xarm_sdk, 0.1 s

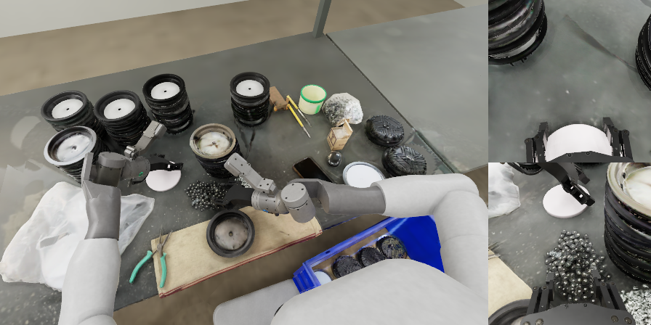R 444 61 74, 57 63 -53, 70 -71 -9, 46. L 638 188 25, 48 -48 -74, -70 -71 1, 72. Camera 129 86 714, 52 -17 -84, -31 -95 0
right.set_servo_cartesian([444.3, 61.2, 73.8, -170.3, -57.5, 36.1])
right.set_gripper_position(542)
left.set_servo_cartesian([637.8, 188.4, 25.2, 179.2, -42.5, -44.1])
left.set_gripper_position(850)

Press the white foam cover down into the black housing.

right.set_servo_cartesian([482.4, 98.7, 78.6, -157.8, -60.0, 14.8])
right.set_gripper_position(635)
left.set_servo_cartesian([625.2, 206.0, 45.0, 180.5, -37.4, -48.5])
